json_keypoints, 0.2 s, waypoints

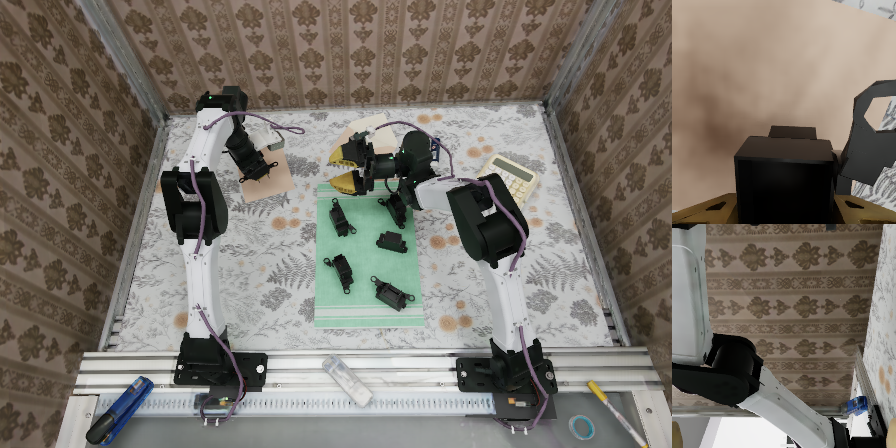R 402 58 179, -15 99 5, -4 5 -100, 77. L 491 273 63, 6 -15 -99, -82 -57 4, 31. Camera -146 -2 943, 47 6 -88, 3 -100 -5
{"right": {"points": [419.4, -60.4, 172.7, 403.3, 55.7, 227.8, 399.9, 60.5, 130.6]}, "left": {"points": [483.7, 291.1, 181.5, 469.9, 258.4, 64.1, 511.8, 287.2, 62.1]}}

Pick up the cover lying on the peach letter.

{"right": {"points": [419.4, -60.4, 172.6, 403.4, 55.7, 228.1, 399.9, 60.6, 130.1]}, "left": {"points": [467.3, 312.9, 237.5, 476.6, 261.2, 129.1, 493.8, 271.3, 127.6]}}
